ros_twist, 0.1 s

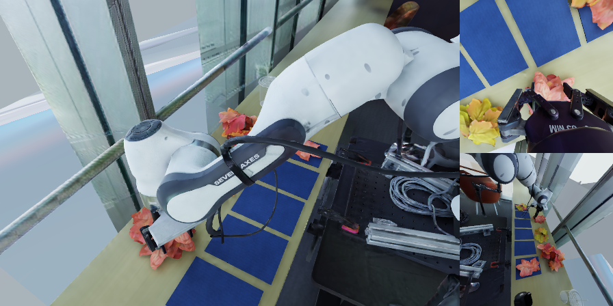R 638 396 43, -9 5 -99, 40 91 1, 73. Camera 345 637 682, 37 -64 -68, -87 -50 0

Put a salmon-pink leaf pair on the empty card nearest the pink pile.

twist: {linear: {x: -0.011, y: 0.003, z: 0.140}, angular: {x: 0.00, y: 0.00, z: 0.00}}
gripper: {position: 0.049}
